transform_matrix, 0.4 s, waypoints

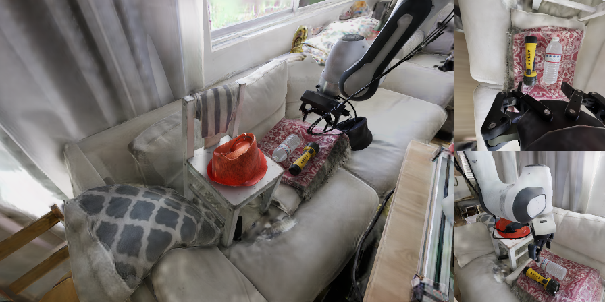R 469 -235 335, 11 0 -99, 99 -3 11, 88. Camera 272 534 900, 48 -54 -69, -78 -62 -6
matrix: 0.032 0.993 0.112 0.469 0.999 -0.033 0.002 -0.235 0.005 0.112 -0.994 0.335; gripper: 0.088

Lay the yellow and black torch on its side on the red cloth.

matrix: 0.036 0.994 0.104 0.464 0.999 -0.037 0.001 -0.233 0.005 0.104 -0.995 0.343
